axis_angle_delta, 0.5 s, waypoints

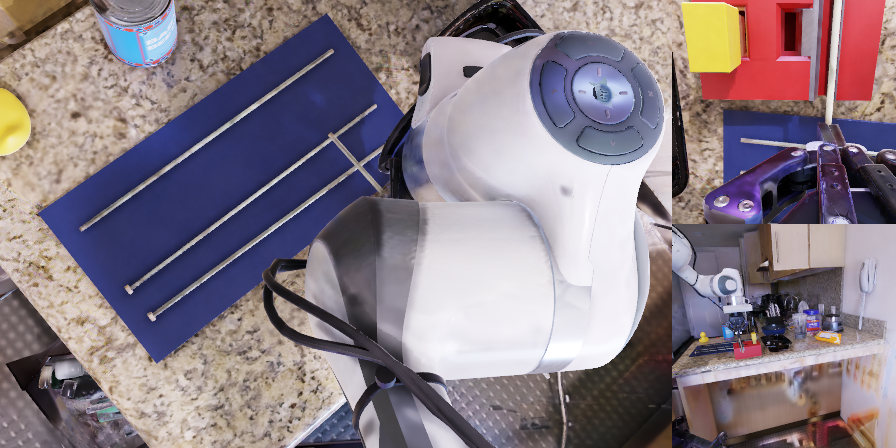R 545 22 87, 0 0 -100, -67 74 0, 3. Camera 455 200 708, 10 -19 -98, -2 -98 19

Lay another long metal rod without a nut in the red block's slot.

position: 0.2 0.0 -2.9; rotation: -0.73 -0.57 -0.37 0.1; gripper: 0.0
